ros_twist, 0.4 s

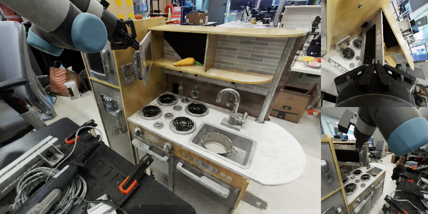R 677 137 457, 76 -20 -62, 43 -55 71, 1. Camera 260 -327 581, 64 54 -55, 63 -77 -3

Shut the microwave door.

twist: {linear: {x: 0.033, y: -0.050, z: 0.000}, angular: {x: 0.00, y: 0.01, z: 0.06}}
gripper: {position: 0.000}
